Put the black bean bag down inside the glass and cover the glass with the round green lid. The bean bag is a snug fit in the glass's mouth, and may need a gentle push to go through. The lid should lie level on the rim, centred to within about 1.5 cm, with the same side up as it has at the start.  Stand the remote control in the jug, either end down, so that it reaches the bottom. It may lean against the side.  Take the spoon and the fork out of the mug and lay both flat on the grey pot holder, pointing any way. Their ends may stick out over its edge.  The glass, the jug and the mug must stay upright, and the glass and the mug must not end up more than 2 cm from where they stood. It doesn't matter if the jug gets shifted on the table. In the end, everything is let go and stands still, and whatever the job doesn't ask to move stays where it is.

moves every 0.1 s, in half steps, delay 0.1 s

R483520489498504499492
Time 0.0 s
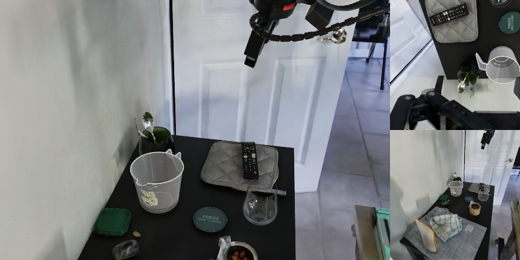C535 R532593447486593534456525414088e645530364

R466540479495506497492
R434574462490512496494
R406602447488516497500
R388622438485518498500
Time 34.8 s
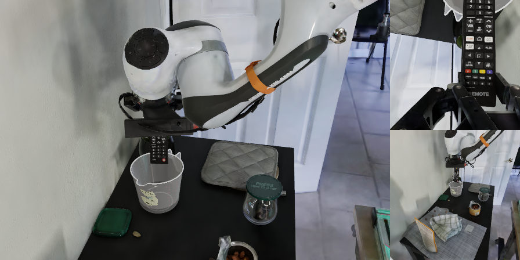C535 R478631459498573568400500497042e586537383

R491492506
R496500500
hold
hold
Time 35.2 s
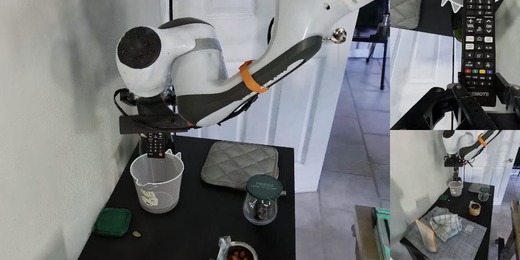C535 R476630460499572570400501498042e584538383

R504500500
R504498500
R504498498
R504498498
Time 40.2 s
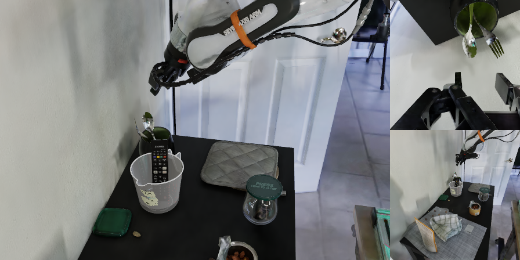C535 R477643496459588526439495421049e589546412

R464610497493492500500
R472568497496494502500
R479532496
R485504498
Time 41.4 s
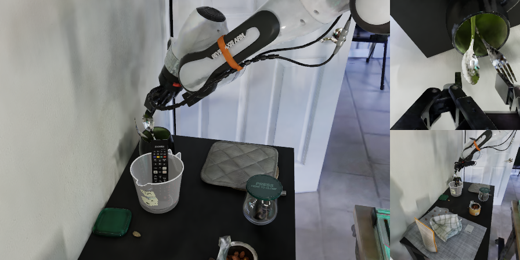C535 R472657496458588523442493419049e584554419

hold
R489518507
R474536515
R467552519
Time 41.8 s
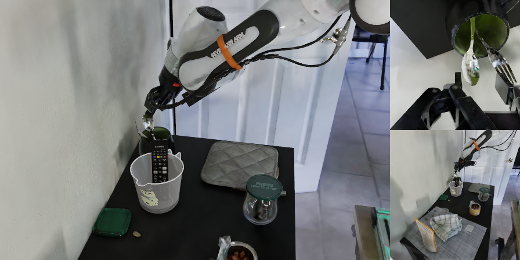C535 R472658496458588522442493419049e584555419

R465560523
R466564524
R467560527
R475540525
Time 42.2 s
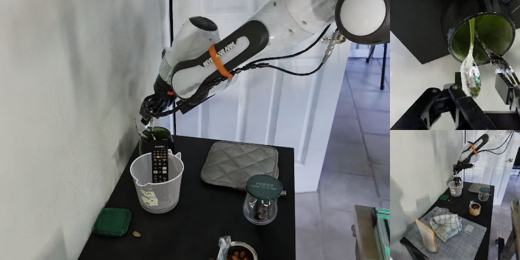C535 R467667497458589520442491419049e580561423

R483522520
R491508518504502500500
R495502516504502500500
R499498513506502499460
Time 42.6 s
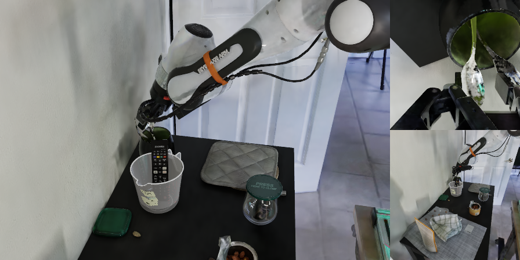C535 R465669498458588520442491419049e578564424

R501498510506502499460
R501500506504502500460
R502500504503502499465
R502500504503502499470
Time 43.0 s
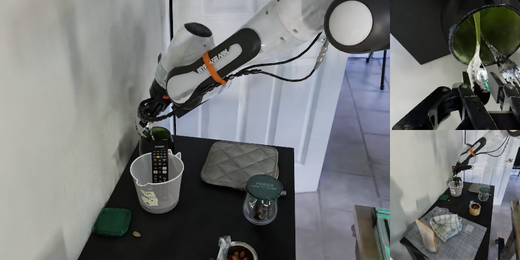C535 R465669499458588521442491419031e578564424

R502500504503502499470
R502500504503502499470
R502500504
R502500504
R502500504
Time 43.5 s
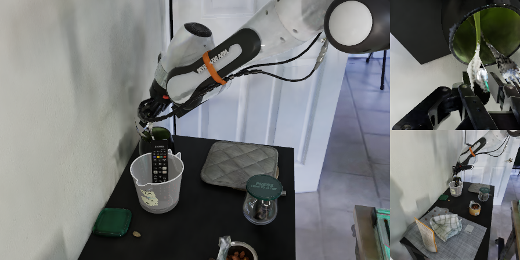C535 R465669499458588521442492419031e577564424

R502500504
hold
hold
hold
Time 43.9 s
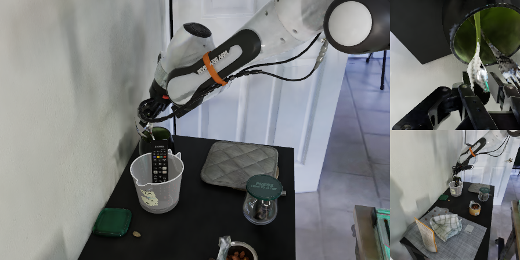C535 R465669499459588522441492419031e577564424

hold
hold
hold
hold
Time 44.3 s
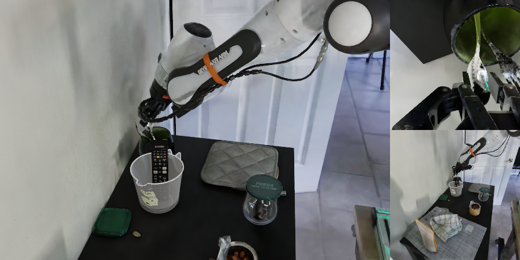C535 R465668500458588522441493420031e578564423

hold
R497466501
R494432501
R491390504
R491360504
R498348496494498494490
R505346491489494491490
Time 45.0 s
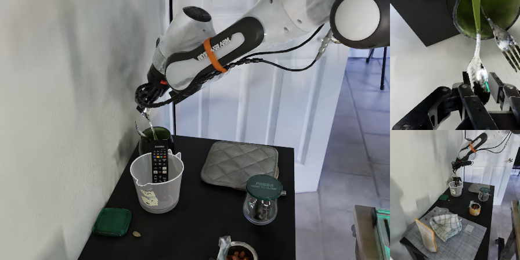C535 R463655502457587525441494419031e579560421

R546408472476484478490
R584470456463472465490
R615534447455462455490
R628570445451458453490
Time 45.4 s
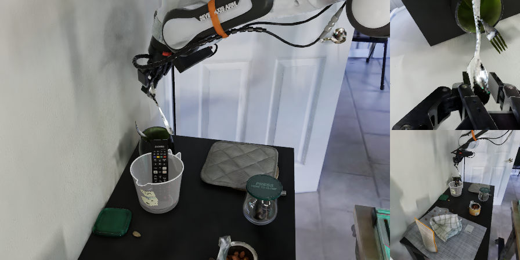C535 R474643499472595512447495416031e583555419

R626586441452456452490
R618592439452456452490
R613592438456456449490
R616592445460456447490
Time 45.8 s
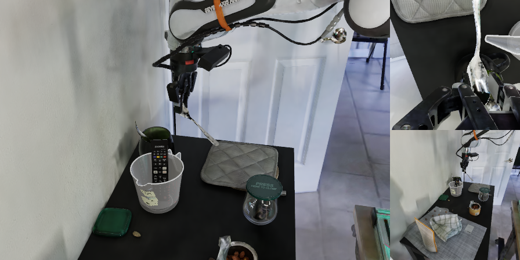C535 R496658490501599487461488409031e583559423

R619592452465458443490
R619590452469460441490
R596596458475466449490
R575602466479470459490
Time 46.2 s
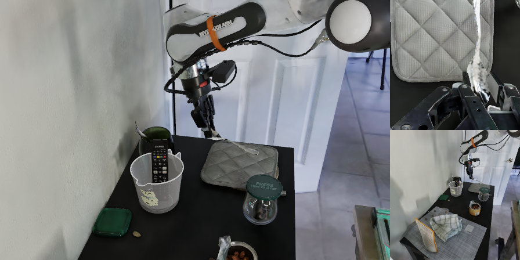C535 R516674483534591476473485405031e579568427

R541592479485480474490
R519576488487488487490
R503556495489492495490
R494542501491494499490
